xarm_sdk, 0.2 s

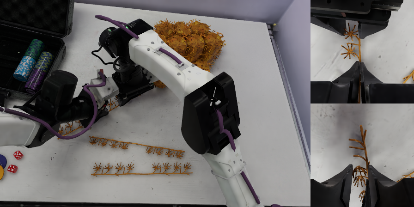R 383 -10 37, 2 -11 -99, -92 -40 3, 25. L 343 37 34, 44 -72 -53, -86 -52 -1, 3. Camera 3 1 717, 47 -14 -87, -5 -99 13
right.set_servo_cartesian([382.5, -9.8, 37.0, 178.5, -6.1, -66.2])
right.set_gripper_position(234)
left.set_servo_cartesian([342.9, 37.3, 33.7, -178.8, -57.8, -59.8])
left.set_gripper_position(30)

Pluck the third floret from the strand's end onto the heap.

right.set_servo_cartesian([385.3, -26.5, 76.1, 179.3, -7.4, -62.5])
right.set_gripper_position(72)
left.set_servo_cartesian([339.4, 39.5, 26.3, -180.4, -56.5, -58.5])
left.set_gripper_position(0)
